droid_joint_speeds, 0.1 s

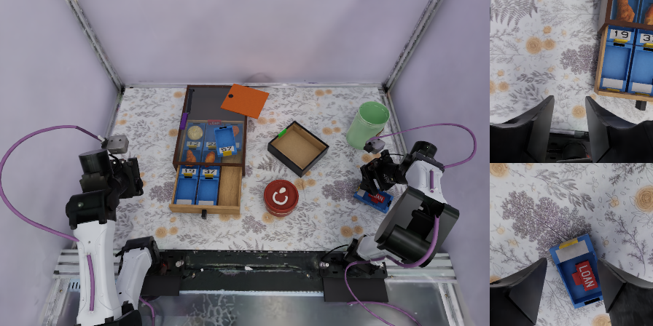R joints -33 81 49 -43 -35 -65, 260 -386 87, 49 38 -79, 60 -80 -2, 62. L joints 11 40 53 -59 5 4, 184 335 220, 71 6 -71, 9 -100 1, 38. Camera -174 -3 966, 49 3 -87, 1 -100 -2

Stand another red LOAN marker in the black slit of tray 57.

[0.13, -0.04, -0.02, 0.11, 0.46, 0.72, 0.28, 0.00, 0.00, 0.00, 0.00, 0.00, 0.00, 0.56]
